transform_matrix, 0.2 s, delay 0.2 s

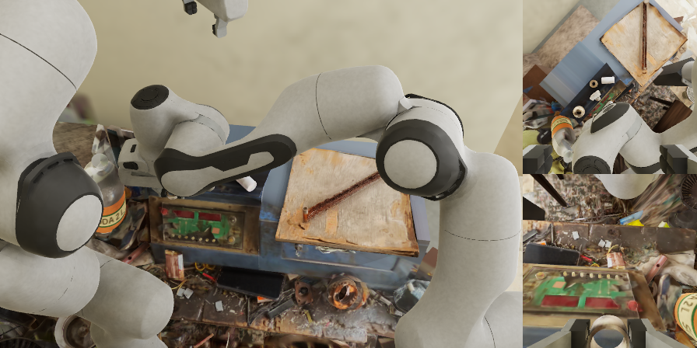R 283 272 307, 8 2 -100, -5 100 2, 27. L 313 168 717, 0 0 -100, -73 -68 0, 78. Camera -385 -14 1090, 69 9 -72, 13 -99 0
right matrix: -0.996 -0.049 0.079 0.283 -0.048 0.999 0.020 0.272 -0.080 0.016 -0.997 0.307; gripper: 0.027
left matrix: 0.683 -0.731 0.000 0.313 -0.731 -0.683 0.003 0.168 -0.002 -0.002 -1.000 0.717; gripper: 0.078

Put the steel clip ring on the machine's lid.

right matrix: -0.996 -0.072 0.044 0.385 -0.070 0.996 0.049 0.251 -0.048 0.046 -0.998 0.321; gripper: 0.023
left matrix: 0.682 -0.732 0.000 0.313 -0.732 -0.682 0.003 0.168 -0.002 -0.002 -1.000 0.717
